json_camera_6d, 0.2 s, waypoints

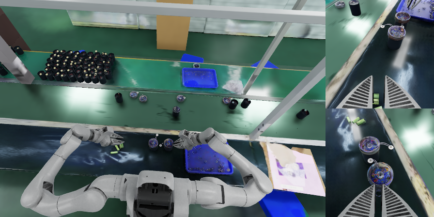R 89 249 1264, -55 29 78, 34 -78 53, 12. L -285 219 1249, 56 26 78, 34 79 -51, 22. Camera 1301, 2 -55 -83
{"right": {"position": [0.089, 0.249, 1.264], "rotation": [-0.763, -0.558, -0.326, 0.342, -0.776, 0.530], "gripper": 0.012}, "left": {"position": [-0.285, 0.219, 1.249], "rotation": [0.751, -0.557, -0.355, 0.344, 0.788, -0.511], "gripper": 0.022}}

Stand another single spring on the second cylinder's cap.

{"right": {"position": [0.045, 0.233, 1.275], "rotation": [-0.756, -0.564, -0.331, 0.353, -0.778, 0.519], "gripper": 0.005}, "left": {"position": [-0.285, 0.219, 1.249], "rotation": [0.753, -0.555, -0.354, 0.343, 0.790, -0.507], "gripper": 0.022}}
